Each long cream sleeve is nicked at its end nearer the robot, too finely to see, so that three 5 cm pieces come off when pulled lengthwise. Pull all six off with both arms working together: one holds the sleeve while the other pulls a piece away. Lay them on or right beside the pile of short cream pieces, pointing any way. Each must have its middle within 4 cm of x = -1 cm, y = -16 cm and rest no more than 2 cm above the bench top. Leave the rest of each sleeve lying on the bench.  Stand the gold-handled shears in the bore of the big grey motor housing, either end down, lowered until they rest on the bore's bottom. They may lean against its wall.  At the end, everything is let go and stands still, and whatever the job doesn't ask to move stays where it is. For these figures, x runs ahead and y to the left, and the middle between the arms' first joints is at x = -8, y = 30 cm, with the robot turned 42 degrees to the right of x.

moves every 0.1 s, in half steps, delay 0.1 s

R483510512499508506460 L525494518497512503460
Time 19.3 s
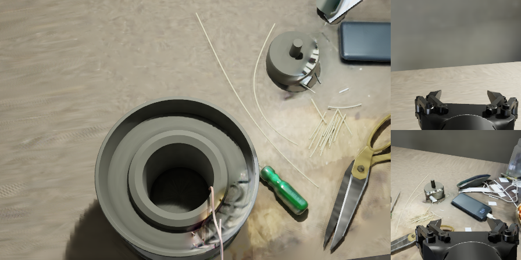C573 R595682319450559563578499563090e628645180 L402682296503529596600496498089e423686146

R464520525495518513460 L550486534497522505460
R432532536493526523460e507514514 L578476555496536507460e374446541
R416536546492532527460e513520525 L599474568493546511460e339416566
R405548540486530526463 L602476573493550515472
R400544543488528524476 L602474575493550513485
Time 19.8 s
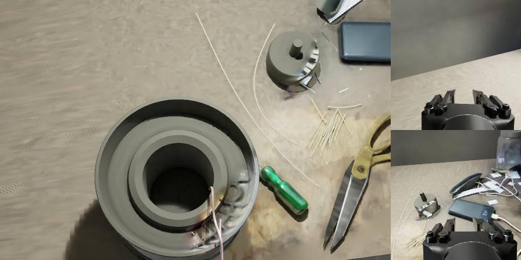C573 R585689329458556571590515541029e630649185 L420677308528534590595502469029e400675157

R393534539486522509490e547520599 L598474574493548513500e350316634
R387530529481514496500e574476650 L596474573493548513500e401396656
R393522510479496475500 L588490565490546516500
R404512497478482462500 L616480574491556512500e501580712
R423496495481476459500e540404710 L636474578493562515500e509548732
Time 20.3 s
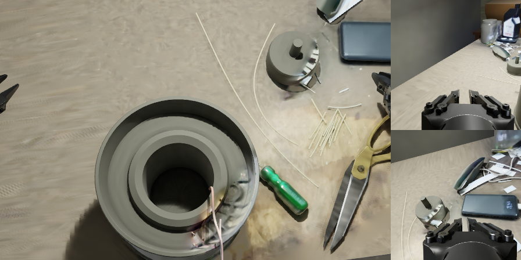C573 R564698335472569567596517522012e641651215 L443673323557543570575507435020e377657190

R438492492483474459500e513398696 L635484574492564517500e519508730
R446496484481472459500 L622498559492558517500e529480697
R453498481480472461500 L601512544493548513500
R456500476479472465500 L596528528491546512500
R458504468479470466500 L597536522491548512500
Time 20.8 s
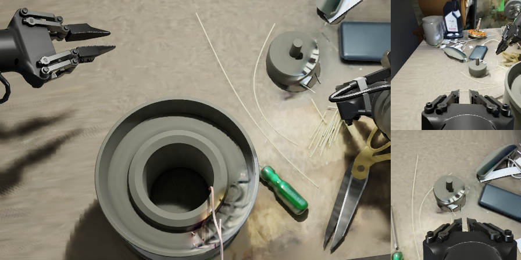C573 R552699330488588547591491540012e642628258 L475673336577555531532508406020e384660236

R463514448475468474500 L597542516493548513500
R475516437472468477500 L596550512493546513500e573458613
R491522432473472486500e414304517 L597554508491546512500e584452609
R499530424473476494500e418340498 L594556509491546512500
R508528436479482495500 L576544509493536511500
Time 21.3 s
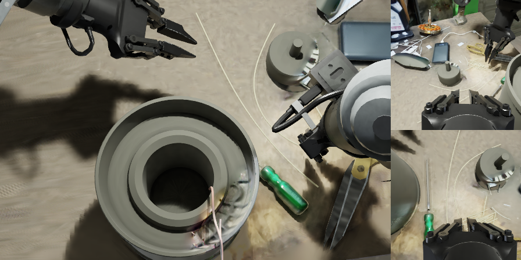C573 R541706311491598518575494566012e626594276 L501684337576564491486503401020e402652266

R508524448482486496500 L555536509494528509500
R501514469490492500500e472468504 L524518510497514505500e540468532
R506506491e484480500 L506506508e508474512
L490502508
L498502502
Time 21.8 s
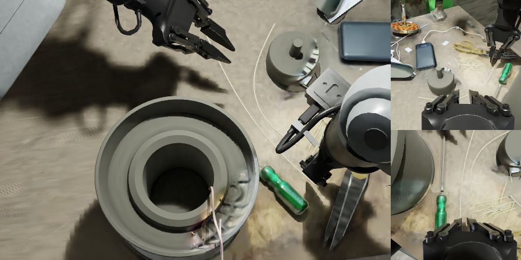C573 R542710303491599508569500572012e618581275 L511690338570567477469499405020e416646278

L500500500
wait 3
R498502500
R497506497
R495508497500502500500e455458508
R497506497e443446506
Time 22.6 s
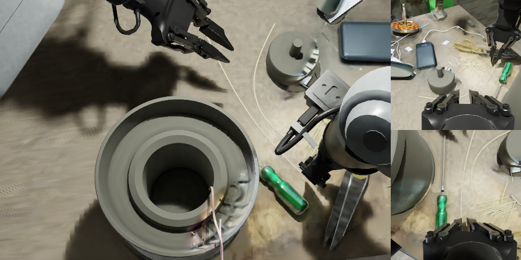C573 R541711303490599508570501572012e616580276 L511690339570567477470499405020e416646278

R508506500
R502508500
R498510498e453468508
R498506500e446458504
R510506502499500494500
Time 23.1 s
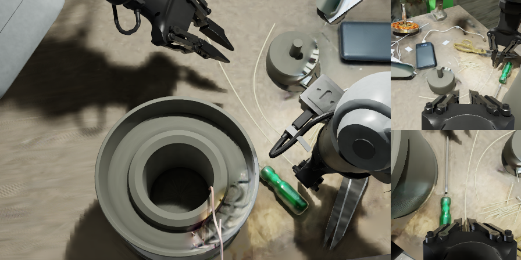C573 R540712302490599508570502571012e607572277 L511690338570567477469499405020e416646278

R503508503
R499510504
R501506504e463476500
R501504504e458470496
R508506508
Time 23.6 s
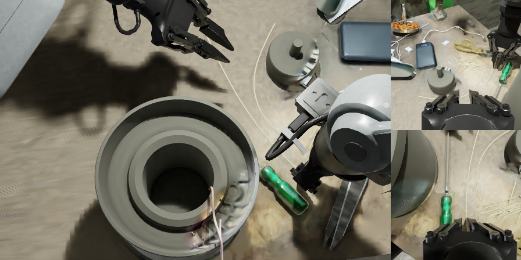C573 R540714301491599507570501571012e599567278 L511690338570567477469499405020e416646278

R503506505
R502504502e475486501
R501504504e470482497
R505502505
R503502505
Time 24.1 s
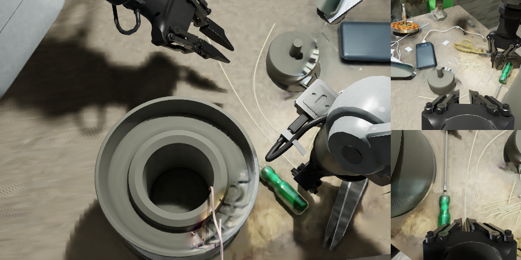C573 R540715302492599507570501571012e593564278 L511690338570567477469499405020e416646278

R501504504
R499504504e480490499
R499504504e478488499
R503504505
R503504505
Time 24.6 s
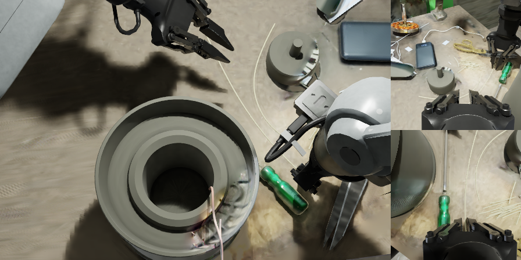C573 R540716302492599507570500571012e590562279 L511690338570567477469499405020e416646278

R501502504
R499502504
R499504504e487494501
R499504504e485494501
R500500500
hold
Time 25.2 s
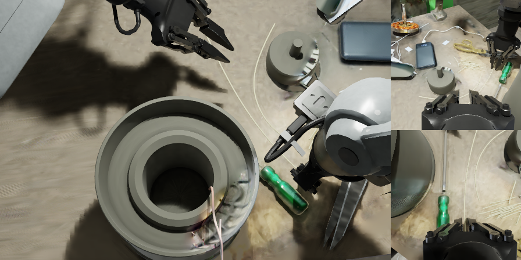C573 R540717302492599507570500571011e588562279 L511690338570567477469499405020e416646278

R500498500
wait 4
R500502498
R500504498
R500504498
R500506500
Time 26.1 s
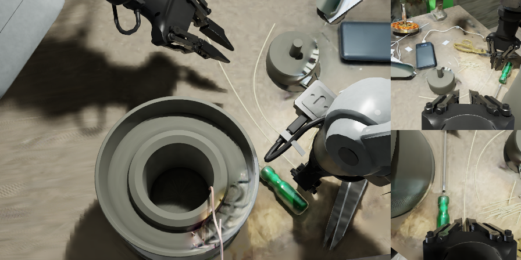C573 R540717302492599507570500571011e587562279 L511690338570567477469499405020e416646278

R500506500500500500489
R500508500500500500489
R500484498500500500495e494484480
R500460500e498470454
R503426507
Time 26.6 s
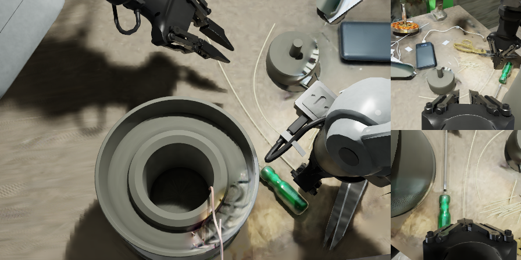C573 R540715301492599506570501571001e587560277 L511690338570567477469499405020e416646278

R501408513502496500500
R504408538504486501500
R509414561506478501500e516478428
R513434579505470503500e517494463
R527452588506466501500
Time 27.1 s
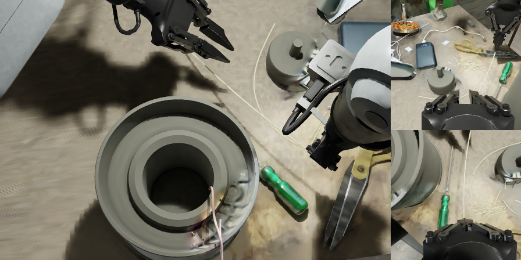C573 R542695306492600504559502580001e592553260 L511690338570567477469499405020e416646278

R525466588503466503500
R520472585501466504500e501508521
R515480567500472502500e467490517
R524484557502478498500
R513492532502488498500
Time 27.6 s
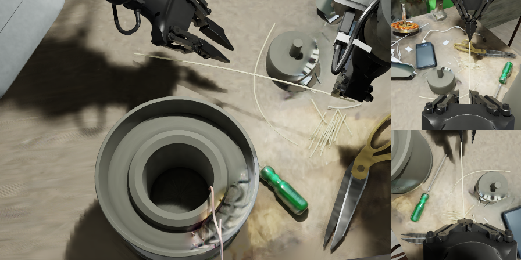C573 R547688324489599502532501595001e595555261 L511690338570567477469499405020e416646278

R503498513e483494502
R499500504e484492500
R503500505
hold
hold
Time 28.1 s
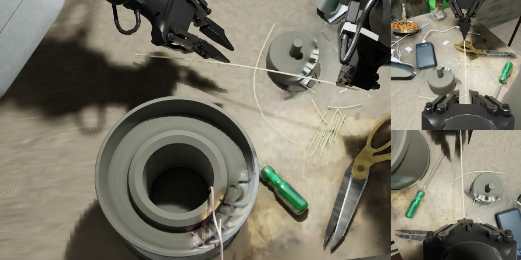C573 R548687327489599503529500596001e592554262 L511690338570567477469499405020e416646278

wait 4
L513514495
L529526488502502498500
L530530484
L526524485e499484504
L514512493500502500480e495472505
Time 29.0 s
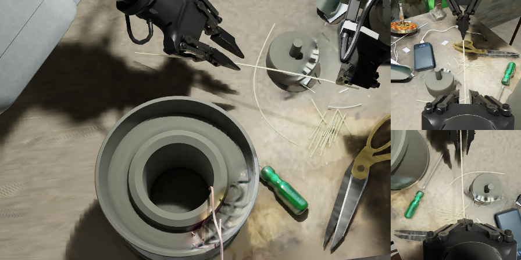C573 R548687327489599503529500596001e592554262 L516694337571567477469500405020e417648278

L501508496502502502480
L500504500502500500489
hold
hold
hold
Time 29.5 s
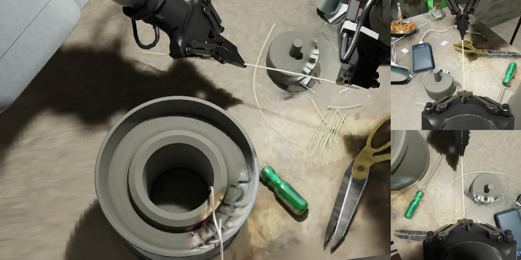C573 R548687327489599503529500596001e592554262 L517695336570567477468501405001e416645278

hold
R509498496
R520498492
R530518486e500496490
R529538482e504502501
R514574473498502502500
R490600471
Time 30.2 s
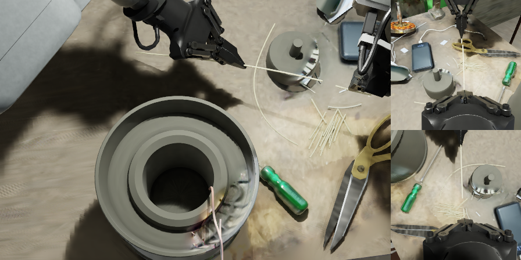C573 R553692326489599505529499596001e593555262 L517696336570567477468501405001e416645278

R484600470495500503500
R487586475
R493562484
R495546485
R496524491
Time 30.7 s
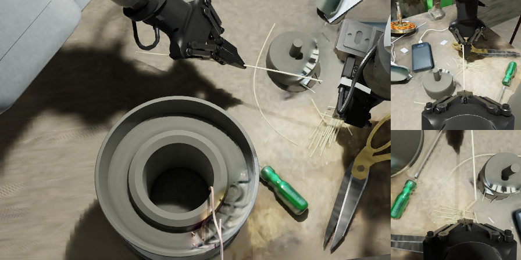C573 R552711323488599504529500596001e594562275 L517696336570567477468501405001e416645278

R495510493e511510507
R497502497e510506500
R497500497
hold
hold
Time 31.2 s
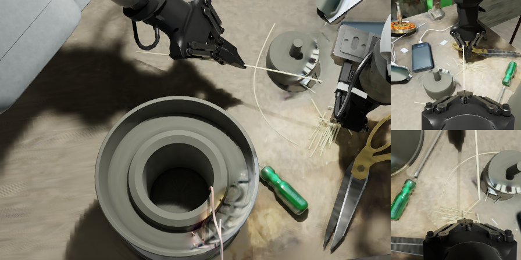C573 R551713322488599503529500596001e595564277 L517696336570567477468501405001e416645278

R498498498500500502514
R500496498500500500512
R498458500500500500509
R497420503
R486402524502498498508
R481402539503500497508
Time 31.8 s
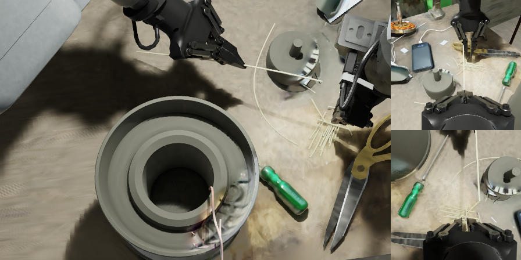C573 R551704321488599501529502596013e595560271 L517696336570567477468501405001e416645278

R478420540503500495506
R484438533e448468478
R492468519e460478487
R503486513
hold
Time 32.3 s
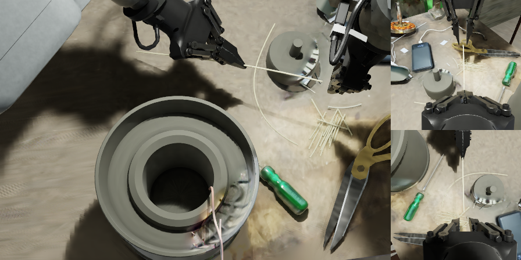C573 R547689327490599502529501596020e587553265 L517696336570567477468501405001e416645278

hold
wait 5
R478504507
R456508513
R456508513e445494524
R467508509498502498500e443492516
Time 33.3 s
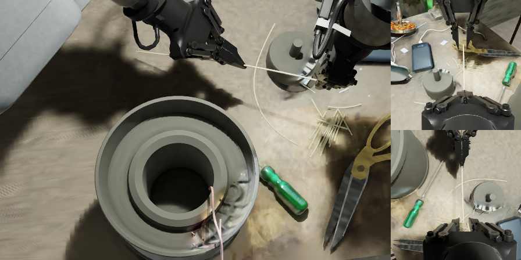C573 R541690329489599502530501596020e584553267 L517696336570567477468501405001e416645278

R486504507501502496480
R495504503500500498480
R498502500500498500489
hold
R509500496e495496495
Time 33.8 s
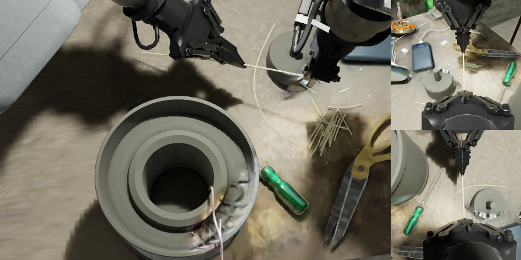C573 R538690330490599503530501595001e578552268 L517696336570567477468501405001e416645278

R520498494e502496490
R542512489
R556526486502502502500
R559558483502502511500
R559584485501502515500
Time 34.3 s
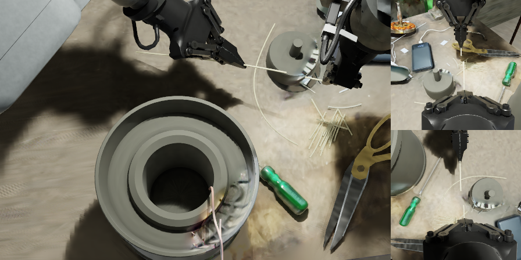C573 R546693330488599504529499596001e582553267 L517695336570567477468501405001e416645278

R545592482498502510500e602564540
R531586482498502508500e600572539
R501564486498502508500
R497548487
R495526493e526526514
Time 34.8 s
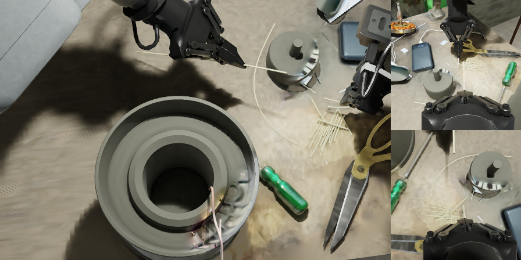C573 R555711328482598506530500595001e599565274 L517696336570567477468501405001e416645278

R497510493e524518503
R496502499
hold
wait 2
R498498500500500500514
R500496500500500500512
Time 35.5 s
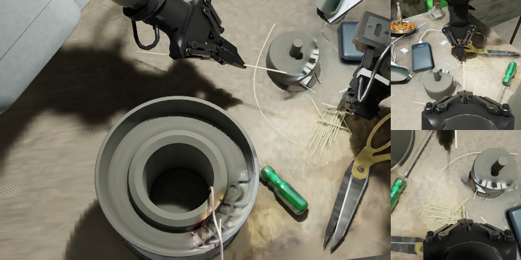C573 R554713327482598505530501595002e602567275 L517696336570567477468501405001e416645278

R485452503500500498508
R470408504e488462452
R434400518500498492508e449452472
R410414525499500487508
R415438524501498488506
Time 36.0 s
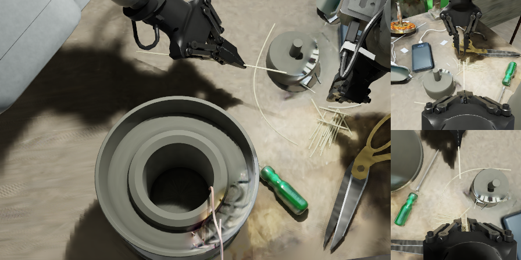C573 R546698328485599503532502595016e597561271 L517696336570567477468501405001e416645278

R432456517500498492500e395460501
R465480508e425472497
R496494507501498494500
R504502499
hold
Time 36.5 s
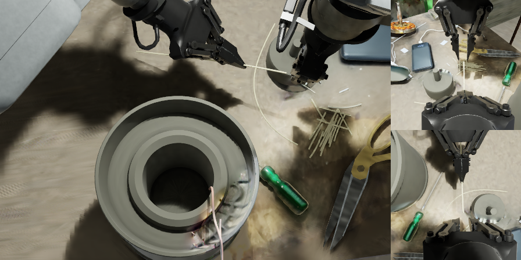C573 R535691331490599503531500595019e580554272 L517696336570567477468501405001e416645278

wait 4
R478504507
R456508514
R456508514e433494513
R465508510e433490505 Le497474503
R486504507501498496481 Le497470503
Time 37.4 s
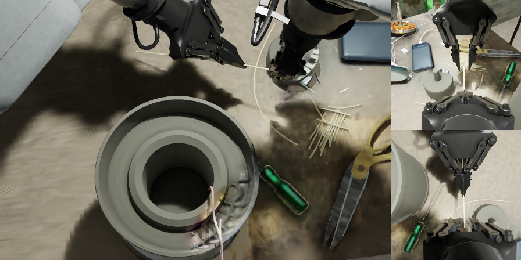C573 R527692333490599502532501595019e573554274 L517696336571567477468501405001e416645278

R493504503500498498481 L495500503
R496500501500500500489
hold
R507498497
R515494495
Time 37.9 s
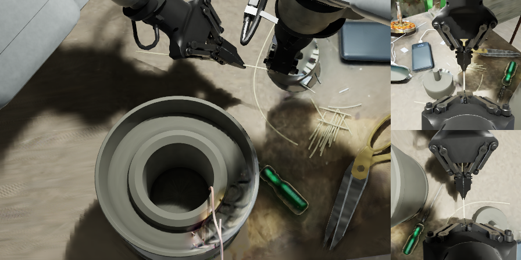C573 R526692334491600502531501595001e569554274 L517696336570567477468501405001e416642279

R536498488502500502500e521490478
R556504480501500504500e539492474 Le499474504
R575528470502502509500 L482512500503502507499e494468501
R576546464503502515500 L462526506509506514499
R580558455502502519500 L446536502512510517499
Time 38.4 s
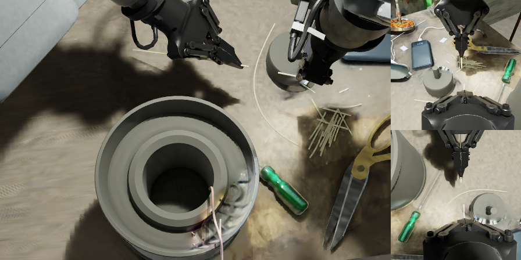C573 R538695331486599505530499595001e579554270 L515697337568570477467502406001e415638279

R578560456502504519500e646552482 L434544501515512522499
R557564464501504515500e637564494 L436546502515512522499
R527564473501504515500 L447546500514512520499
R508552481498502508500 L467546499509508514499e498478500
R501542486e549548517 L482546498506506510499e502484502
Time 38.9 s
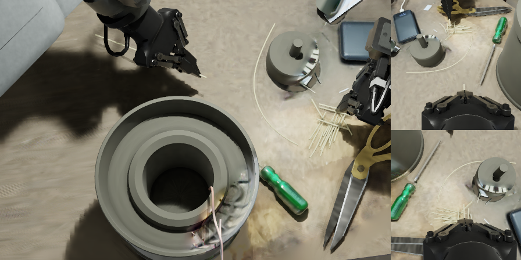C573 R553710324475596509531499595001e604564269 L500709338552584482457507410001e413634278

R497522495e550542505 L493536496505506507499
R490506498 L501528496503504505499
R496498501 L505516497
L503508495
Re509506496 L503502497
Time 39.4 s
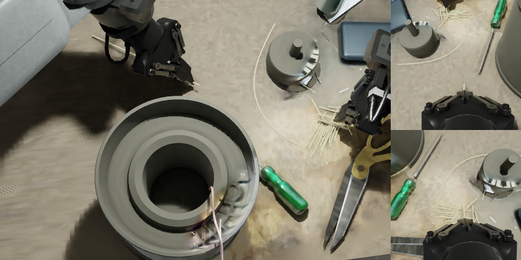C573 R553714323475596507531501595001e610570271 L498715338546587483454508412001e413633278

Re509506496 L503502497
L503502497
L503502497
hold
hold
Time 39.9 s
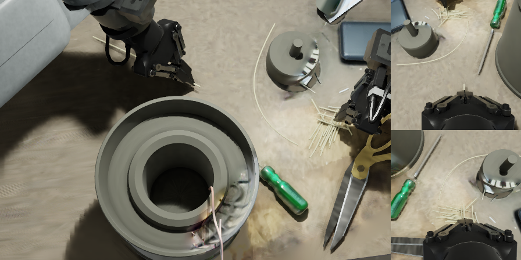C573 R553713323475596508531501595001e611571271 L498716338547587483454507412001e413633278

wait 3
R500500500500500500514 L500498500500500500514
R500498500500500500512 L500496500500500500511
R485480494497508495509 L495464505494496490509
R470462487494516490500e475476494 L490434508488492481500
R452472485495522487500e443466516 L498426518486486472508
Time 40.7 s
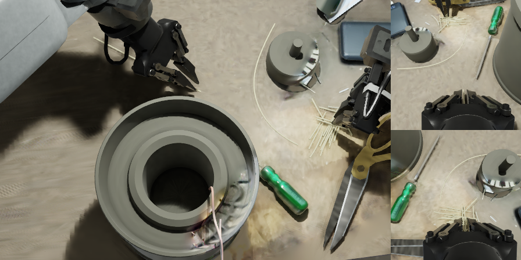C573 R552711322477597507536502593012e608569271 L499711337551584480455506411012e413633278

R447494482494526482500 L515432514481484467508
R449508472488524479500 L536450504477484464506
R447510471488524481500e359458544 L547464502477484464500e504530499
R456508484491520484500e353456526 L541478499480488471500e504524501
R475506492496514483500 L531486501486490480500
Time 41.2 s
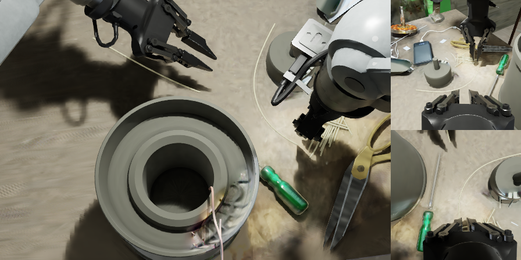C573 R538709316491600502559503581012e588562278 L506696338576560475468501405020e411637276

R488504499500506490500 L516494502492494490500
Re469492501 L504500501
Re484496498
hold
hold
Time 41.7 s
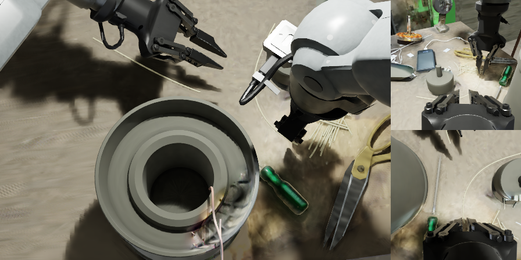C573 R536710316498600502562500578012e574558280 L509695338581554475471499404020e411640276

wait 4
R492510506
R482520514
R485524513
R494524507e467508517
R500520500e473504512
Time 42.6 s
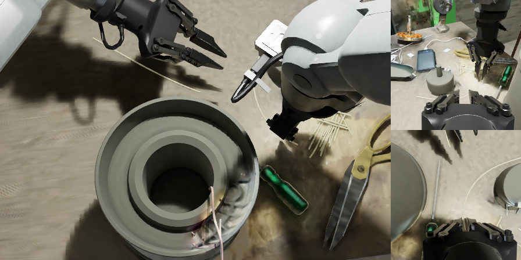C573 R533714318497600502563501578012e571560283 L509695338581554475471499404020e411640276

R504516501
R502512500
R502508502
R502506502
R501506504
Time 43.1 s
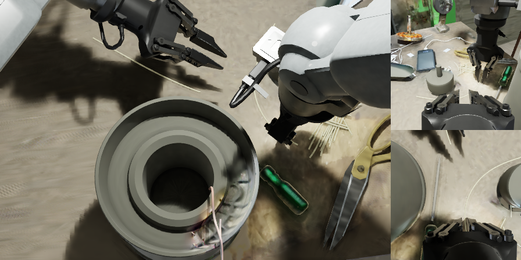C573 R533717317497600501562501578012e568561285 L509695338581554475471499404020e412640276

R501506504500500500488
R501508504500502500488
R500486500500502500495
R500464500
R500432502
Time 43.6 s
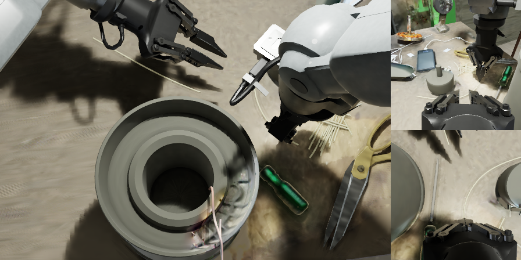C573 R533715318497600501563501578001e568560284 L509695338581554475471499404020e412640276

R499414504500498500500
R503406515503490505500
R506408526506484508500e532464423
R512416536508476510500e538474433
R525424545510470510500
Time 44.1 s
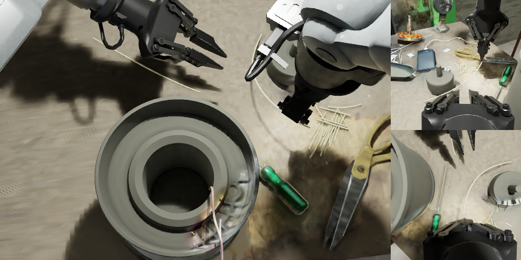C573 R535695319495600501555502584001e576552269 L509695338581554475471499404020e412640276

R525436545509470514500
R521444544509470514500e535496463
R517456535506476512500e505490470
R524466530505482505500
R512482519503490503500
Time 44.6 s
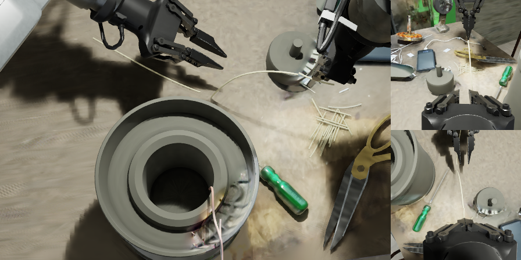C573 R540682327484599503530502595001e585551260 L509695338581554475471499404020e412640276

R504492509
hold
hold
hold
hold
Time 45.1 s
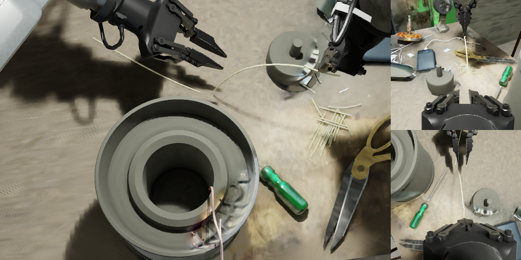C573 R541680329483599504528501596001e586551259 L509695338581554475471499404020e411640276

L505504489496494501500
L510508476491486502500
L518514473494492501500
L528518478
L527516488
